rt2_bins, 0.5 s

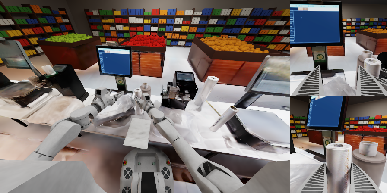R 509 80 250, 88 42 -21, 43 -90 0, 63. L 457 244 338, 94 -23 -25, -24 -97 0, 95. Base. Camera -98 26 775, 75 -1 -66, 0 -100 1

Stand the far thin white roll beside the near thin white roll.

0 109 123 155 130 125 130 71 97 147 121 127 126 129 51 128 128 128
